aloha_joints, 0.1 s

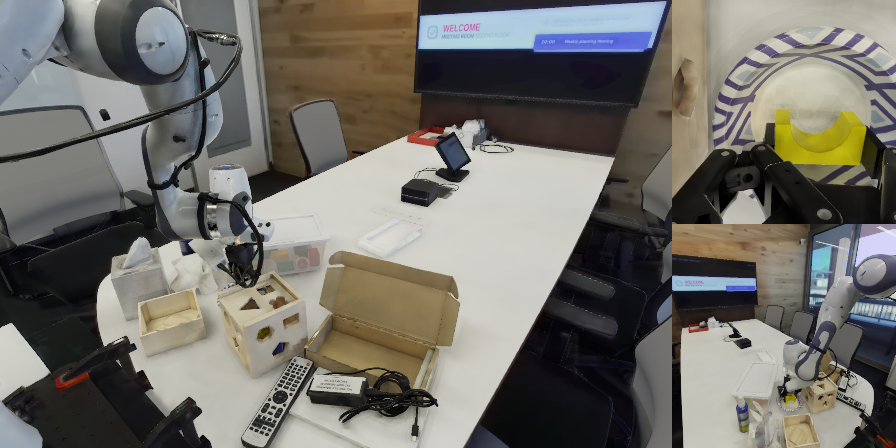R joints 6 53 10 -111 -28 162 49, 541 191 41, -1 1 -100, 20 98 0, 62. Camera 75 -490 636, 69 56 -45, 62 -78 -2
[0.102, 0.928, 0.176, -1.939, -0.494, 2.823, 0.862, 0.71]

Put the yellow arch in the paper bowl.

[0.121, 0.974, 0.155, -1.908, -0.504, 2.847, 0.875, 0.25]
